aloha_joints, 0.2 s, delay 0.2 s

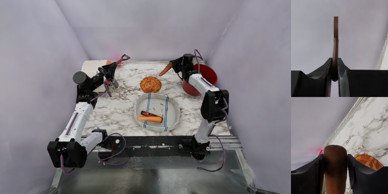R joints 13 111 87 1 2 64, 563 -148 208, 90 18 -40, -27 -50 -82, 39. L joints 3 59 46 26 50 58, 348 216 380, 67 -73 14, -18 -34 -92, 10. Camera -110 16 853, 49 3 -87, 7 -100 0
[0.054, 1.026, 0.809, 0.456, 0.871, 1.010, 0.11, 0.231, 1.942, 1.521, 0.019, 0.040, 1.120, 0.43]

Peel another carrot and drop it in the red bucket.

[0.310, 1.318, 1.380, -0.273, 1.209, 0.906, 0.00, 0.082, 1.969, 1.848, -0.380, -0.199, 0.512, 0.00]
